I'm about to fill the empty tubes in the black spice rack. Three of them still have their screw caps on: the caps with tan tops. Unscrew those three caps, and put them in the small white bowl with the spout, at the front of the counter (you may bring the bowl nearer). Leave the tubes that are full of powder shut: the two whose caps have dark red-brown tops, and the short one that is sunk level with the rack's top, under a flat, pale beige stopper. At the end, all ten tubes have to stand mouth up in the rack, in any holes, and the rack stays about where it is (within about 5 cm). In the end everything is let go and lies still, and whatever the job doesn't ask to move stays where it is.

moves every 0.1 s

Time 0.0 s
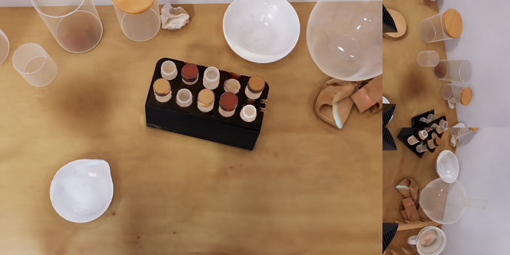C576 R581654280476559577596501529094e577614151 L416655279521559578597500474095e423615151

R497502502501499501460 L509502503499503502460
R494503504501497501460 L518503506497505503460
R487507507503494502460e522491502 L540505514495511505460e455501520
R482508511505492503468e528490505 L555507520494516508462e438511540
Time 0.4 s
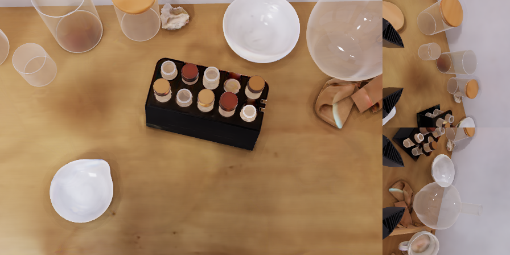C576 R577654283471555578594501534055e581614152 L425658283524565572594504465055e413617158

R480515509503490504483 L567509521493521509479
R479514512504490505491 L569507523494522508488
R478513514505490505500 L569505526495523508500
R478513513505490504500e518508516 L568505527495523507500
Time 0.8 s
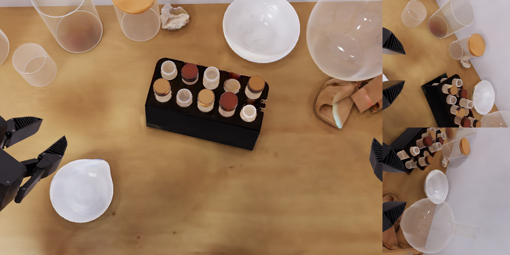C576 R568659288456547577588504548043e588616157 L452663290535576555578509438039e395629192

R478513513506491504500e517509517 L567506528495523506500
R479513513506491504500 L567506528496523506500
R478513513505491505500 L562508528496522506500
R479512514506491504500 L560508529496522506500
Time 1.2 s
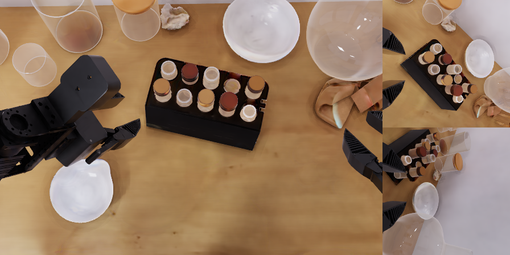C576 R561663293445539574582504558042e592620163 L476666298543581539557508419039e394630231

R479512514506491504500 L564509526496523504500
R479513513506491504500 L565509525497523503500e524464577
R479512514507491504500 L562511524497523503500e528460569
R478513514507491505500 L560511525497523503500
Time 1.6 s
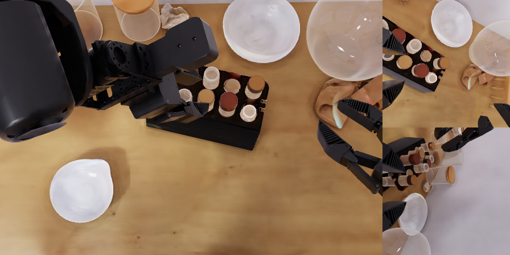C576 R551668299433527569572502570042e593628173 L507670308551584515523503403039e407617263

R479512514506491505500 L558512525498522502500
R480512513506492504500 L555512524498521501500
R486508510505495503500 L538510518498514501500
R491506507503497502500 L524507514499509501500
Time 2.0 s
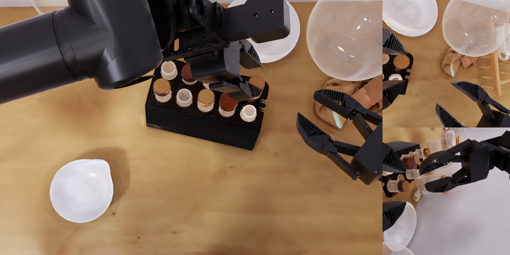C576 R544672303425518564565500576042e591635182 L527674315553585499497500400039e423608277

R496503503 L509504508500504501500
R498501501 L502502503
hold
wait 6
L500505500
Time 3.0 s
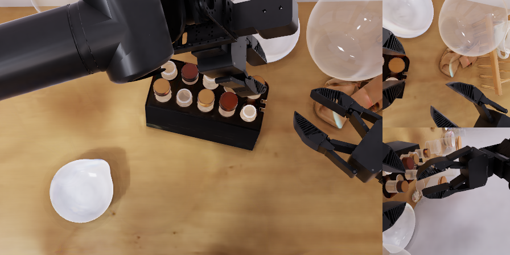C576 R544672304424517563564500577042e591636184 L529675317553585498495501400039e426608278

L500509501
L500518501
L500523500
L499524499
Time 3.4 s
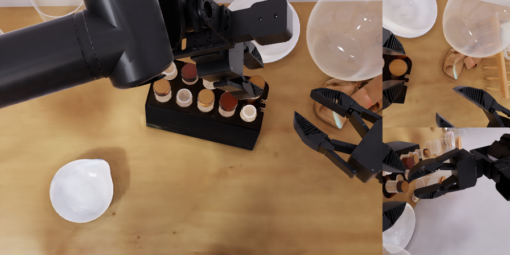C576 R544672304424517563564500577042e591636184 L528682317552585498495501400039e427610277

L500520500
L501513500
L501509500
L501504500499500499462
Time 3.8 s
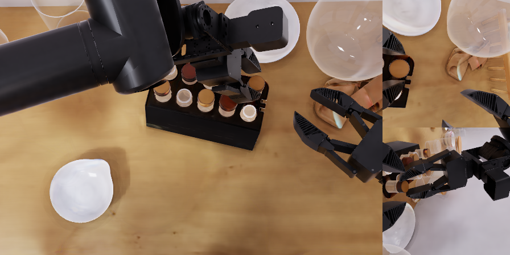C576 R544672304424517563564500577042e591636184 L528687318553585498495500400034e428612276

L501501499499500499462
L501500499500500500472
L501500499500500500473
L501500500500500500473
L501500500500500500473
R496504503 L501493499
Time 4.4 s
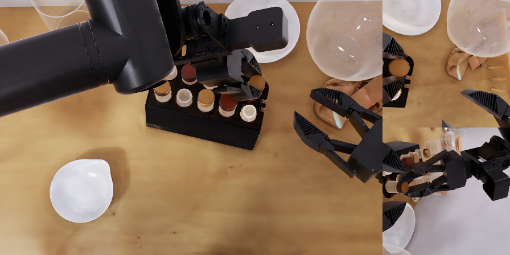C576 R543673304424517563564499577042e590636184 L528687317552585498495500400028e428611277

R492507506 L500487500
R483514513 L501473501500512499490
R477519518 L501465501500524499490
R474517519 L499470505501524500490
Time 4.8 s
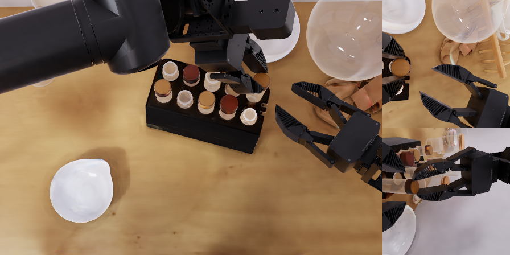C576 R536679309424517563564499577042e587640190 L529676316552584485474499403022e428605280

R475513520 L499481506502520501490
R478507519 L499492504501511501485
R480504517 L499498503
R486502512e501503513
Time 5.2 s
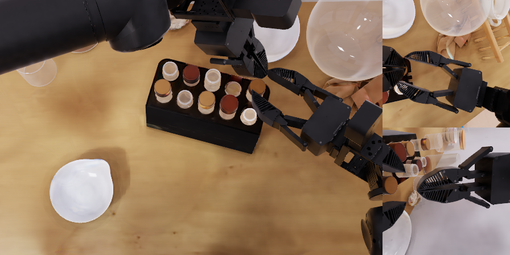C576 R528681316424517563564499577042e582644196 L528673317549585479462500408000e430601282

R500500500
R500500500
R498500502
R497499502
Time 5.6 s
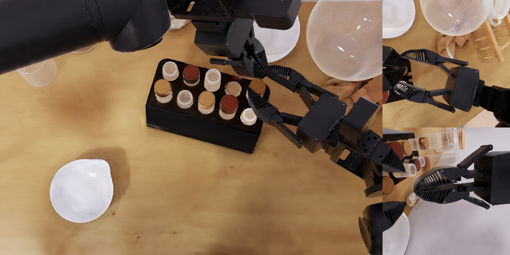C576 R527681317424517563564499577042e584644198 L528673317549585479461500408000e430601282

hold
hold
R508499495 L500500500500500500538
R514498489 L500500500500500500538
R530492479 L500502500500495500532
